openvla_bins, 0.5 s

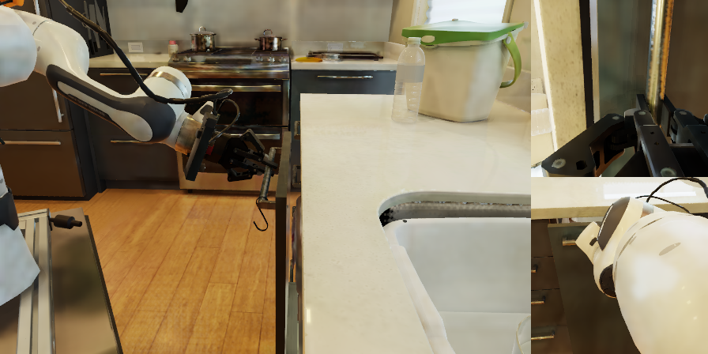R 12 -20 887, 92 38 7, -38 85 37, 16. Camera 237, 0 -93 -38

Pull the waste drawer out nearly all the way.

79 127 132 128 128 128 1
